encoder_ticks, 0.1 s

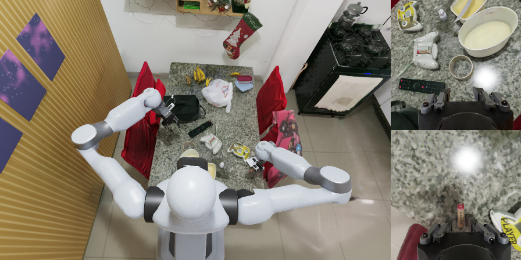R joints 73 15 -136 117 -7 -5 -59, 309 -390 31, 3 -5 -100, 83 55 0, 28. L joints -39 -43 71 -90 -23 -8 74, 483 106 210, -8 -36 -93, -68 70 -21, 44. Camera -154 -4 1306, 50 -1 -86, 2 -100 2
2880,2222,503,3381,1967,1997,1377,28,1601,1557,2851,1029,1782,1961,2892,44

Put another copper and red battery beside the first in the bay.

2865,2228,508,3379,1971,1987,1387,28,1601,1557,2851,1029,1782,1961,2892,45
